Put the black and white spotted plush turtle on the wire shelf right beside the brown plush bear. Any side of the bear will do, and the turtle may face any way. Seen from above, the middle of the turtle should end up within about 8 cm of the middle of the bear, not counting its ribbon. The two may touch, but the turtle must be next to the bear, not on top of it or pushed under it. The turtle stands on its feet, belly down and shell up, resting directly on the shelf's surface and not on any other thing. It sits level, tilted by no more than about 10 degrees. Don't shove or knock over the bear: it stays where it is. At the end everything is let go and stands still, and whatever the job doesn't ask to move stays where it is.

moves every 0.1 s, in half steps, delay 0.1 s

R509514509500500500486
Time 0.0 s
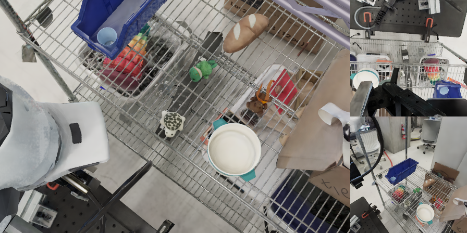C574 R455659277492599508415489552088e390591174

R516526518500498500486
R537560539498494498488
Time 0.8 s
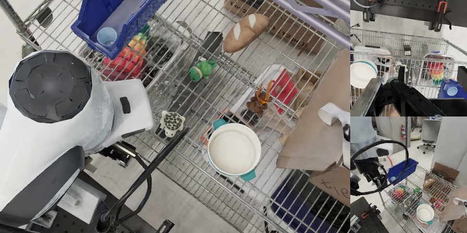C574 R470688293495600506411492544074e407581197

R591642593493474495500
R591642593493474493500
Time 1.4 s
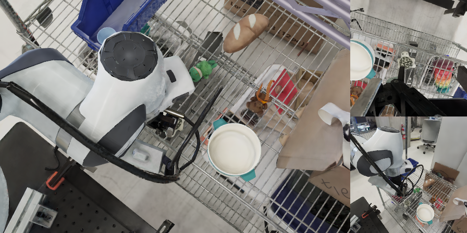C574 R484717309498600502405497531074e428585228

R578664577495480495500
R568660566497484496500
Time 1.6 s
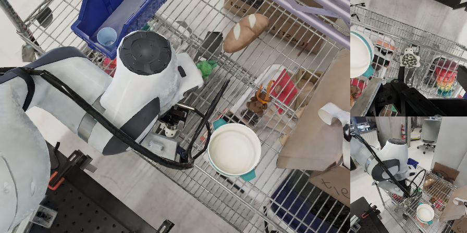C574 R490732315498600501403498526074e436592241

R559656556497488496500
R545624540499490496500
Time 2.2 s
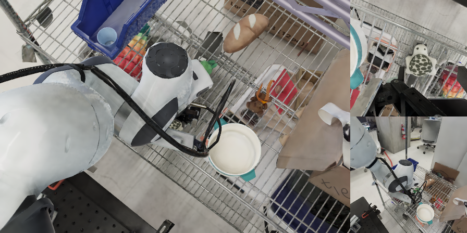C574 R494754320499600499403499523074e446604255

R515490510
R513490506
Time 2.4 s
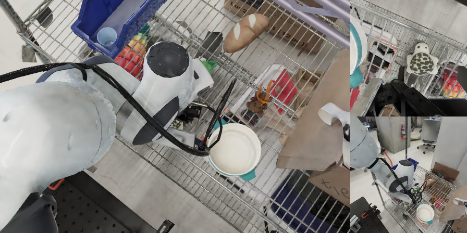C574 R495754320499600500403500523074e446605255

R510492503
R508494501
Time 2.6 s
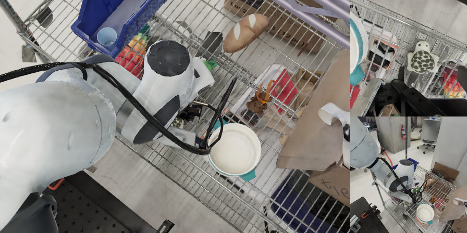C574 R495753321500600500402500522074e446605255

R506496499
R504496499
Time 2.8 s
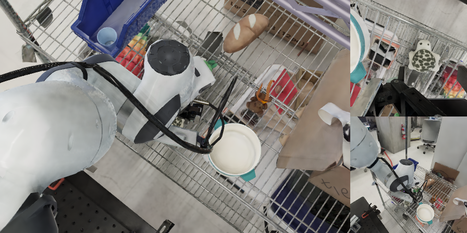C574 R496753321500600500402500521074e446605255

hold
hold
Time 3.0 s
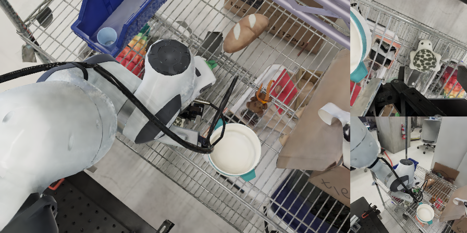C574 R496753321501600500402501521074e446605255

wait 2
R499510506
R502522514
R504554519500504502500
R503586523
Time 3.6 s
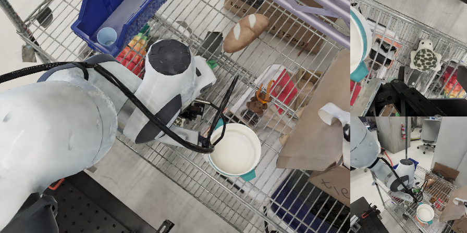C574 R497755321500600499402501521074e447606256

R501598520
R502598518
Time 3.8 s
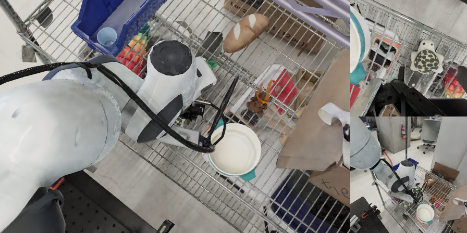C574 R497761322500600499402500521074e449610259

R500582518
R500562518504506501500
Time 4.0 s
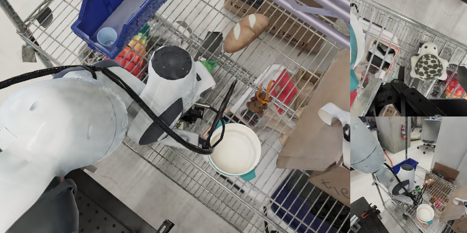C574 R497765322500600498402501521074e450613261

R500542518504506501500
R500530516504506501500
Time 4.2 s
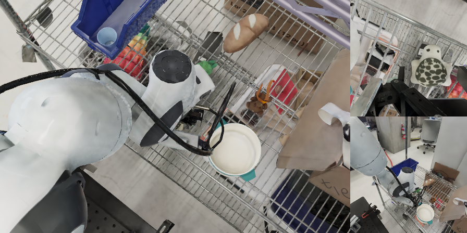C574 R497769322500600498402501520074e451615262

R498520514504506501500
R498516514504506501500
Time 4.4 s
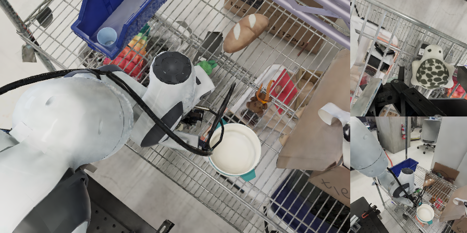C574 R497770322501600499402501520074e451616263

R496512512504506501500
R496512512502506500500
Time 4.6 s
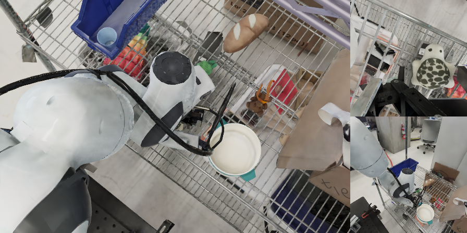C574 R497770323501600499402501520074e451617263

R494512511502506502500
R495512509502506502500
R495512509502506502500
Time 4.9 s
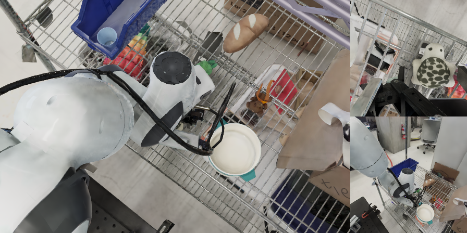C574 R497770323501600499402501521074e451617263

R497510508502506502500
R499506504
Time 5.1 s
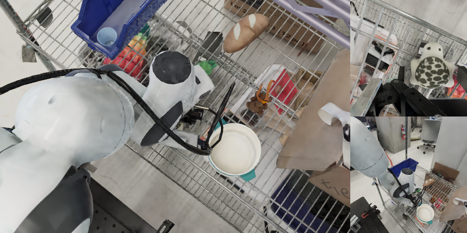C574 R497771324500600499402500522074e452618264

hold
hold
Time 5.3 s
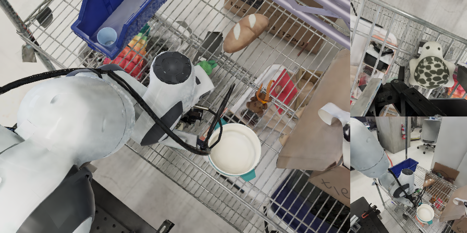C574 R497772324500600500403500523074e452618264

hold
R498496500
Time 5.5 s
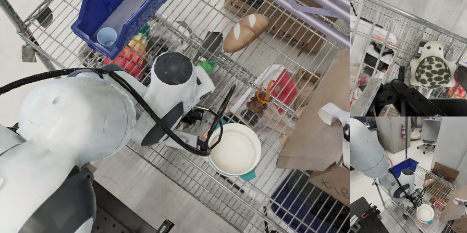C574 R497772324500600500403500523074e452618264

R498496500
R498496500
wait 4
R498496498500500500460
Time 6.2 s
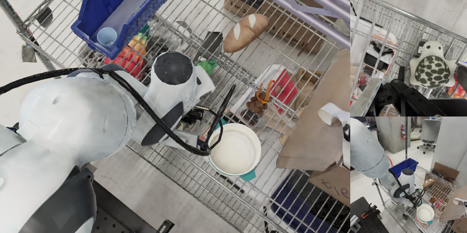C574 R497772324500600500403500523073e452618264

R498496498500500500460
R498496498500500500460
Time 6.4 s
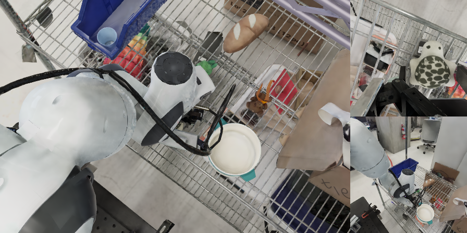C574 R497771324500600500403500523063e452618264

R499492496500498500460
R497496494500498500460
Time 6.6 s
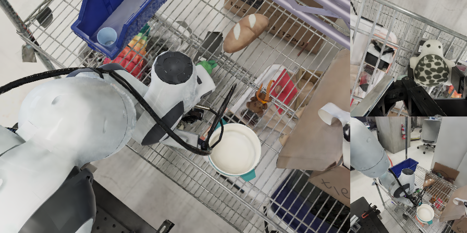C574 R497771324500600500403500523052e452618264

R495498493498498500460
R495498493498498500460
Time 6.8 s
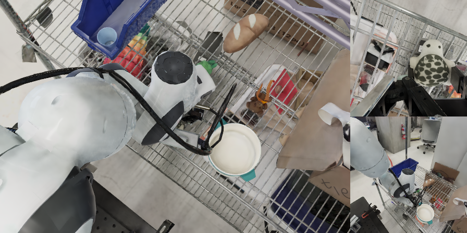C574 R497771324500600500403500523052e452618264

R495498493498498500460
R495498493
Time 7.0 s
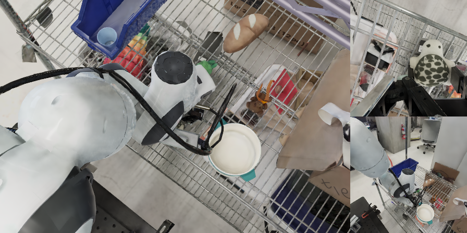C574 R497771324500600500403500523052e452618264

R495498493
R495498493
R497498494
R499486494
R501474494
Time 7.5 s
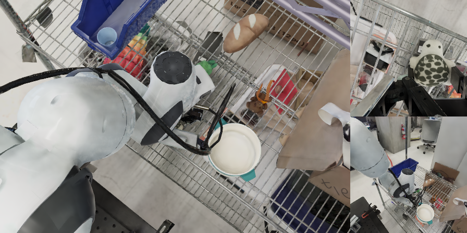C574 R497771324500600500403500523052e452617263

R508446497500504500490
R514422500500506500490
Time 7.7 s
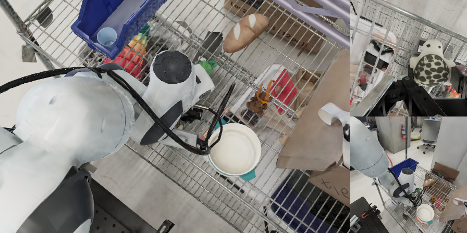C574 R497769325500600501403500523052e451616263

R537412507498536498490
R556412516498564498490
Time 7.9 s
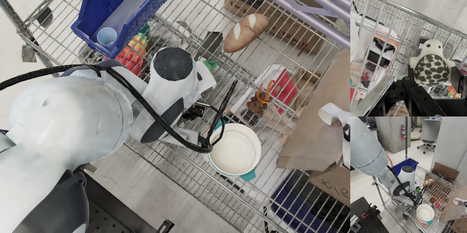C574 R499763325501600501404501527052e450613261

R568432521499584496490
R570454532501594496490
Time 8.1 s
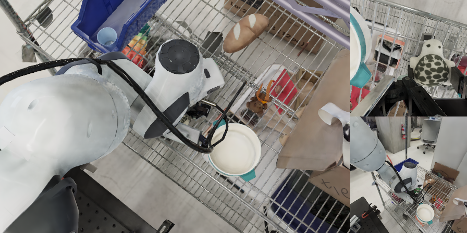C574 R504756326503600501411502545052e448611260

R572476538501598496490
R571490540501600496490
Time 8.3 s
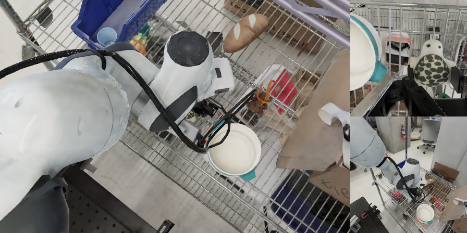C574 R508752327504600501424502565052e447610261

R573502542501600496490
R577510545499600496490
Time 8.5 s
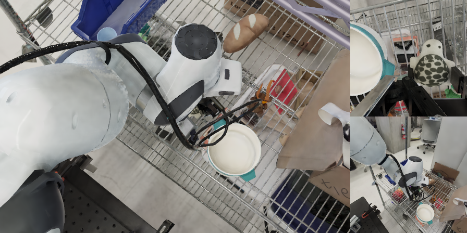C574 R514750330506600501448502585052e446612263

R579516545499600496490
R582518547499600496490
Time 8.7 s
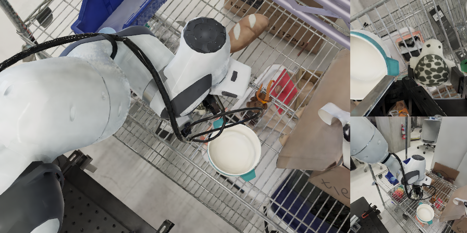C574 R518750331506600500465503594052e445614265

R588522550499600496490
R592524553499600494490
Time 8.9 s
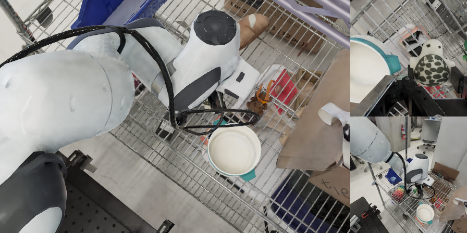C574 R525749334507600498496502600052e446619268

R596532555499590494490
R598540555499582496490
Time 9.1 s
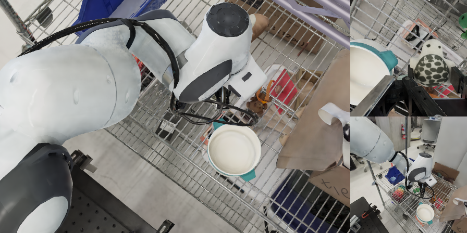C574 R531749337508600496520502598052e447624271

R576548549498554498490
R559554540498532498490
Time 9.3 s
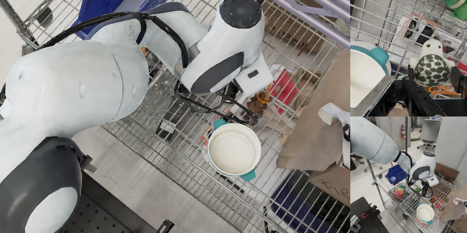C574 R536751339509600495533502594052e449630273

R536548529498514500490
R521538521498508502490
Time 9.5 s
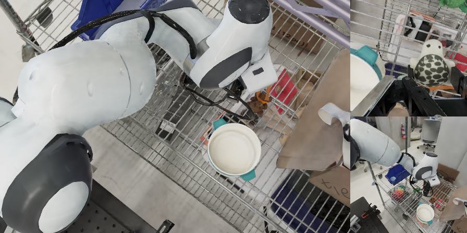C574 R538754340509599495536502593052e450634274

R512526516
R508516513
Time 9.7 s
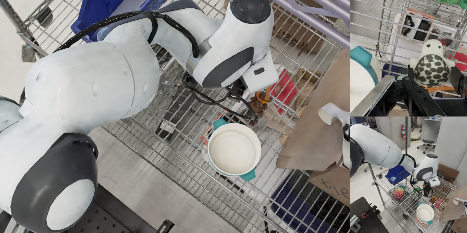C574 R539755341509599494537502593052e451635274

R507514511
R507514507
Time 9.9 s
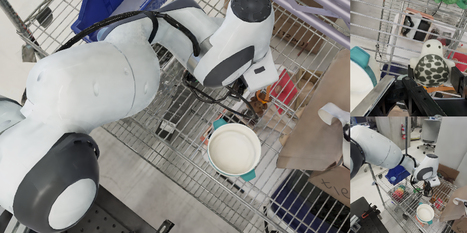C574 R539755341509599494537502593052e451636274

R507514507
R507512507
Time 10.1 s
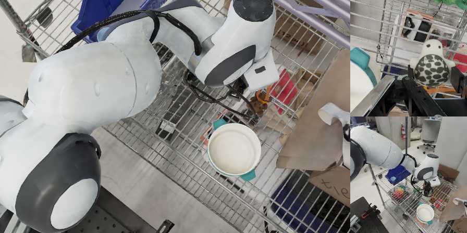C574 R539756341508600494538503592052e452637275

R505506507
R501500506
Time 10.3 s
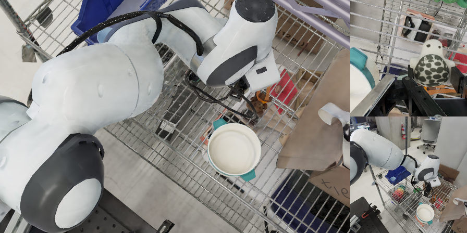C574 R540757342508600494538503592052e452639275

R499496504
R498494500
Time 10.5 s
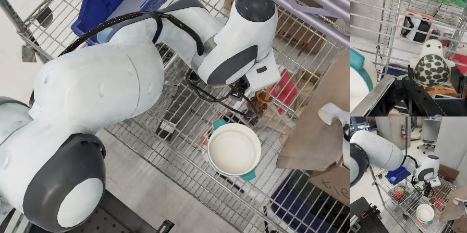C574 R540757342508599494538503592052e452640275

R498494498
R499496496
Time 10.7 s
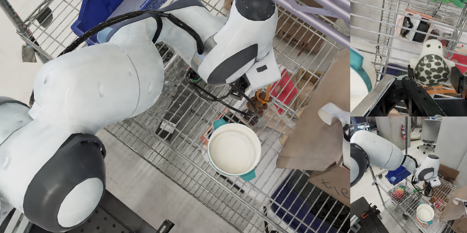C574 R540757343508599494538503592052e453640275

R496496497
R496498497
R496498497
R496498497
R496498497
R496512497
R498528498
R498548498
R498566498500498500490
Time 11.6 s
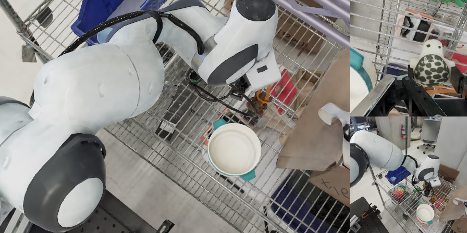C574 R539759342507599493538504592052e453641275

R502566500
R507560507
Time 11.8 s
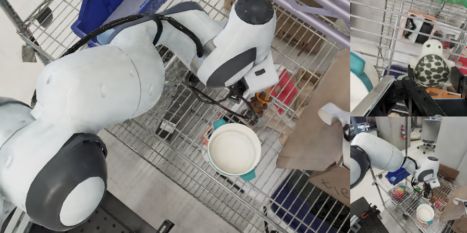C574 R538763340506599492538505592052e453643276

R512546514506498497490
R516534518507498495490
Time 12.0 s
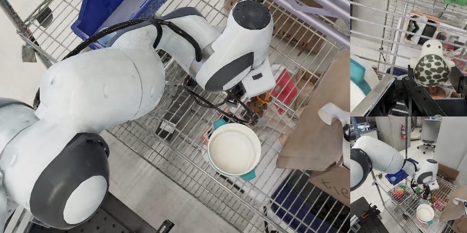C574 R538766340506599491538505592052e453644276

R516522518507498495490
R516516518506498497490
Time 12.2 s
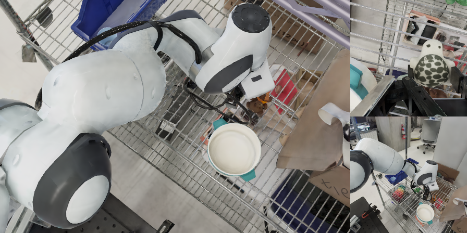C574 R538767340507599492538505592052e453645276

R514512518506498497490
R514512516506498497490
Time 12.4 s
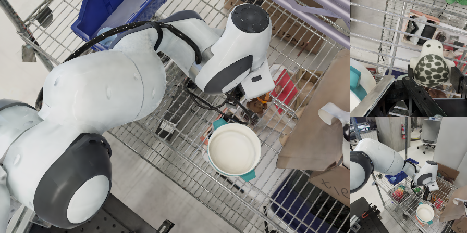C574 R538767340507599492538505592052e453645276

R512512514504498497490
R512514514504498497490
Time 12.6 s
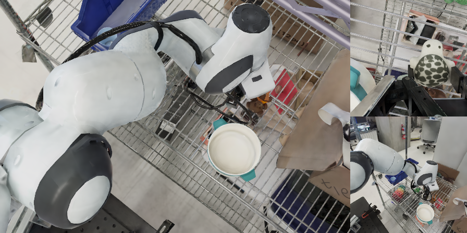C574 R539767340507599492538504592052e454645276

R510512513
R509510509
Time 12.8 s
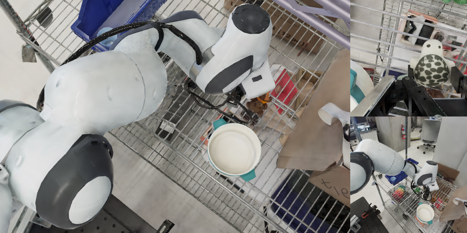C574 R539768342508600494538503592052e454646276

R505506505
hold
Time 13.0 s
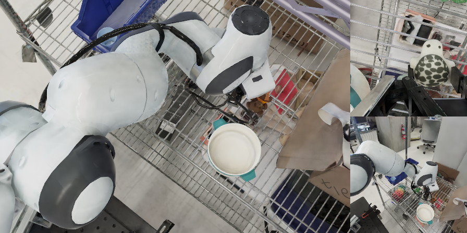C574 R540769342508600494538502593052e454647276

hold
R498496500
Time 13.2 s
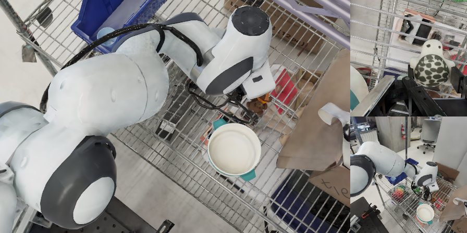C574 R540769342508599494538502593052e455647276

R498496498
R498498498
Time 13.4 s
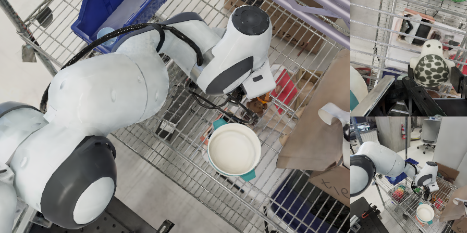C574 R540769342508599494538502593052e455647276

R498498498
R498498498
R498498498
R498498498
R498498498
R498498498500498500516
R498498498500498500516
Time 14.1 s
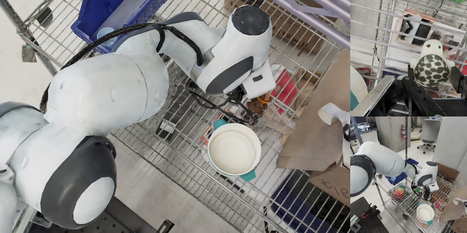C574 R540769342508599494538502593055e455647276

R498498498500498500516
R498498498500500500510
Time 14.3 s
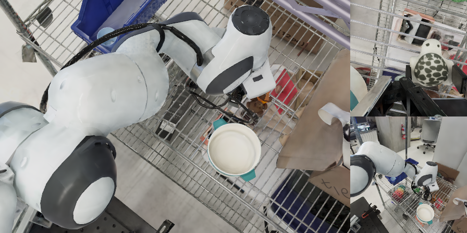C574 R540769342508599495537502593067e455647276

R498498498
R498498498
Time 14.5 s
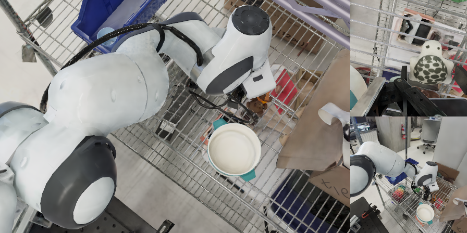C574 R540769342508599495537502593068e455647276

R498498498
R498498498
R498498498
R498498498
R498498498
R499498496
R498490498
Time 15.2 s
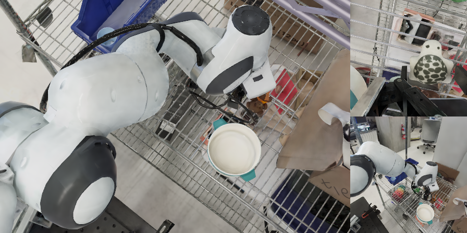C574 R540769342508600494537502593068e455647276

R498480498
R498456500
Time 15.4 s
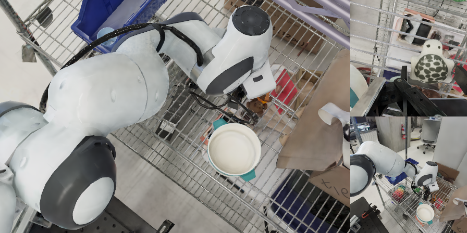C574 R540767342508600495538502593068e454646276

R498436500
R496404497
